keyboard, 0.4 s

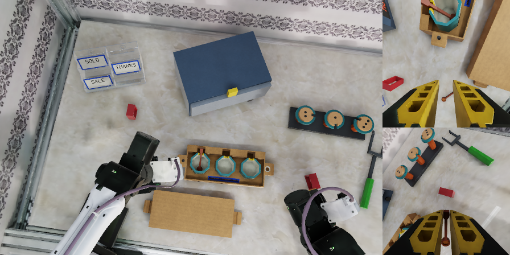R 333 836 15, 37 79 49, 47 30 -83, 9. L -104 849 88, 20 97 17, 14 14 -98, 21. Camera 946, 0 97 24, 100 0 0

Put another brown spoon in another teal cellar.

R> a31 r10 w22 i2 q11 l4 x9 L> a18 f6 s7 k1 e10 j4
